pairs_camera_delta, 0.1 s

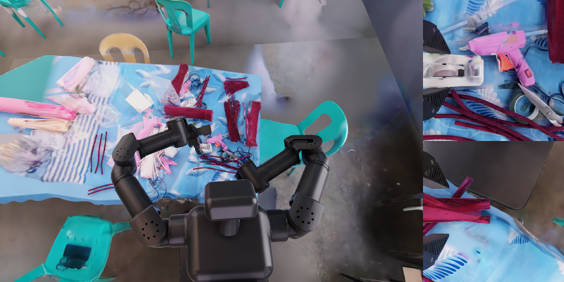R 82 285 1179, -27 32 91, -44 -88 18, 69. L -66 39 1280, 21 35 91, 15 91 -39, 51. Camera 1232, -1 -39 -92

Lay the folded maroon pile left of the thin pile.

R: position x=+0 y=+4 z=+6 rotation rx=-0.4 ry=+0.2 rz=-0.1 grip=-1 | L: position x=+0 y=+0 z=+0 grip=-42
